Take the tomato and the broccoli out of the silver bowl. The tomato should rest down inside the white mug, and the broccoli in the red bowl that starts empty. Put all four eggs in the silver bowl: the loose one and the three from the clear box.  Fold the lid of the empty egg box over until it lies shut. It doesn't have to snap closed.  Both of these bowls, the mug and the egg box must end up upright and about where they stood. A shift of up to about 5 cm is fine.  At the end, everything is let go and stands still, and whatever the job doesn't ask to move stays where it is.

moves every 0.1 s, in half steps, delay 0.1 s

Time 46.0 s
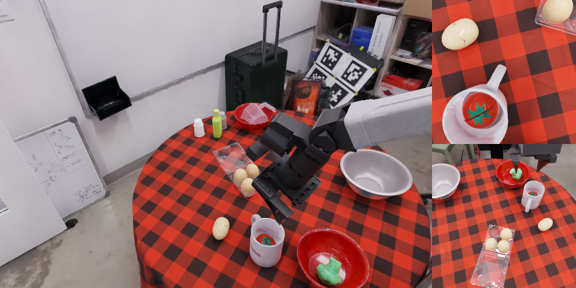C539 R536637353474593526569499572075

R419544518501456509500
R410544522503456512500
R410544522504458514500
R416552517502460515500
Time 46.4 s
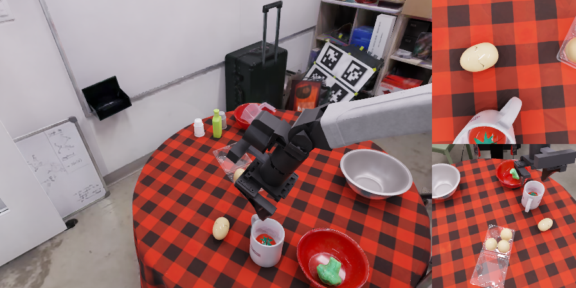C539 R525639358467591524556499583075

R431556510500464512500
R439556508499468510500
R447554505500472507500
R454550503500476507500
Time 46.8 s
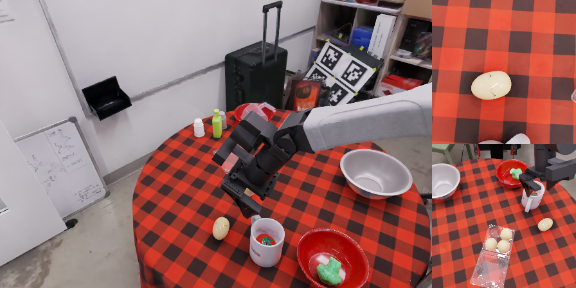C539 R517642362459589522544499590075

R462546500499480506500
R468546499497484507500
R470548498496484505500
R470550498496484505500
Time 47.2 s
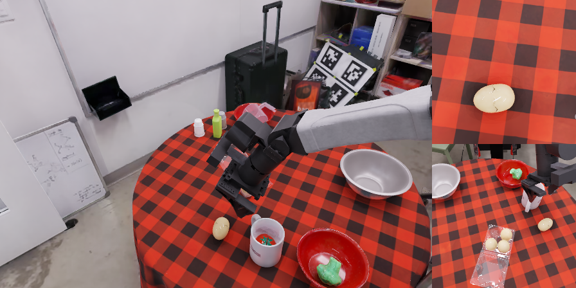C539 R513643363455587521539498592075

R469550500498486504500
R471550499498486504500
R477548498498488504500
R481546496495490503500
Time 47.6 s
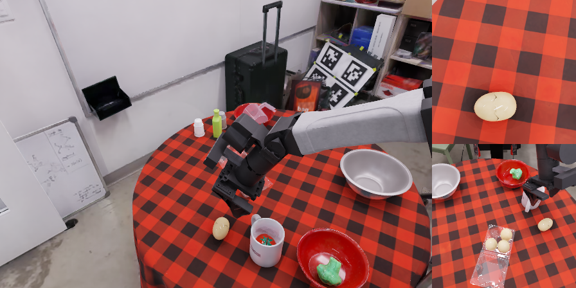C539 R510644364453586520535498594075

R484544493494490502500
R486544492494492502500
R489544493496492500500
R492546491494494499500
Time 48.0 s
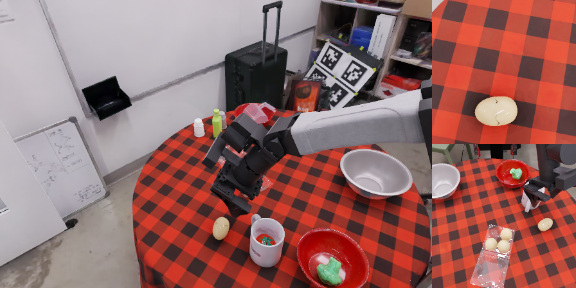C539 R509645365452585519534498594075

R495540492494494499500
R496526493
R494506499
R494494502
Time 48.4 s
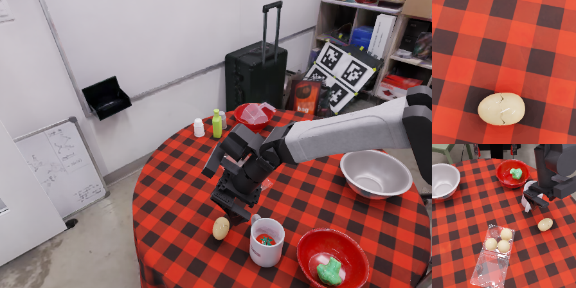C539 R509651363453587515531500595075

R495492503
R498494501
R500494500
R501494502
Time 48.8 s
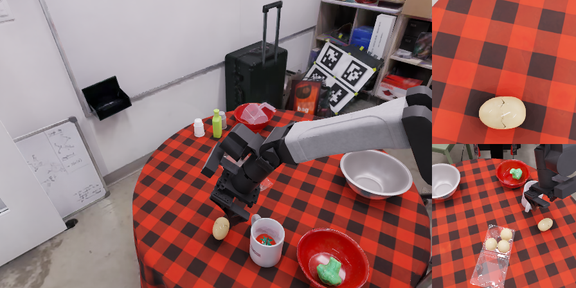C539 R508650364451586515531500595075

R500496500
R500496500
R501496502
R500496500
R500496500
R500496500
R501496502
R501496502
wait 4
R497508499
R491518501
R479546504
R467574504
R476584499500502496500
R480594494497502492500
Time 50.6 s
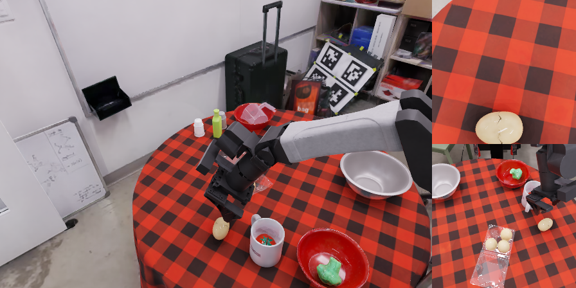C539 R504652366449584517530500595075

R480584494498502494500
R472572504
R481558503
R486554504
